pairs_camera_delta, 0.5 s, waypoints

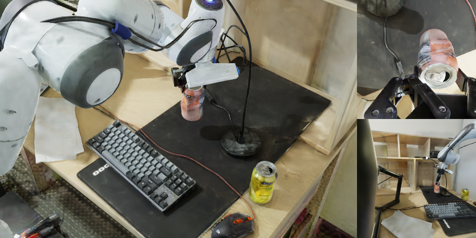R 43 -93 1286, -7 52 85, -96 18 -19, 64. Camera 995, 0 -73 -69

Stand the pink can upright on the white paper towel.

position x=-9 y=+6 z=-8 rotation rx=-0.5 ry=+0.8 rz=+1.4 grip=-1
